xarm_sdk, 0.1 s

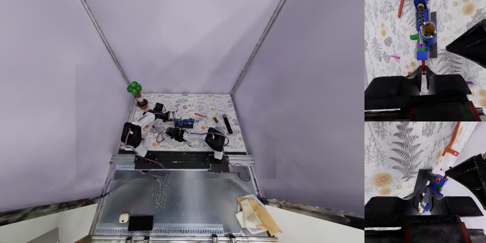R 258 53 81, 64 29 -72, 66 28 70, 24. L 341 101 106, 16 -74 -65, -97 2 -25, 9. Camera -175 -4 972, 50 0 -87, 1 -100 0
right.set_servo_cartesian([258.0, 53.0, 81.1, 135.7, -0.7, 113.8])
right.set_gripper_position(235)
left.set_servo_cartesian([341.3, 101.4, 106.0, -159.1, -45.5, -106.1])
left.set_gripper_position(85)

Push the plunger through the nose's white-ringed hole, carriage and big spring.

right.set_servo_cartesian([258.2, 53.0, 81.0, 135.7, -0.8, 113.8])
right.set_gripper_position(222)
left.set_servo_cartesian([341.0, 104.2, 106.1, -159.5, -45.4, -105.6])
left.set_gripper_position(0)
